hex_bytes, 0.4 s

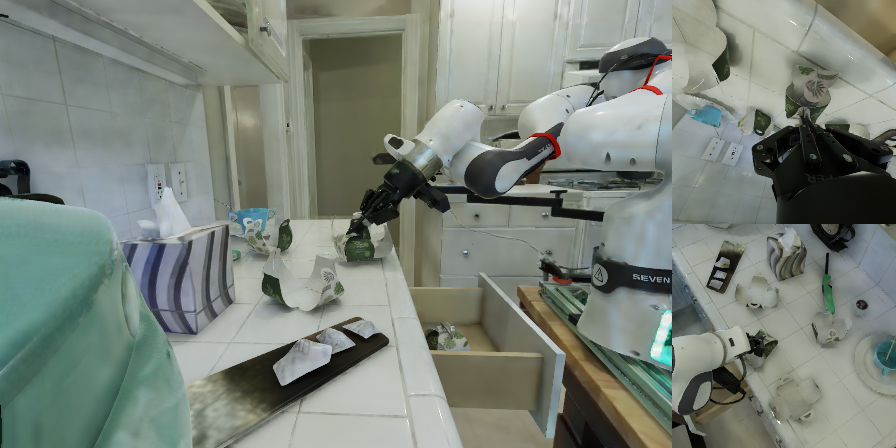R 45 161 697, -69 72 -6, 30 21 -93, 2. Camera 450, -1 21 98, 100 2 0

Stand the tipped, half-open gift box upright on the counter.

8067FC8087FB7FF7ECFFF
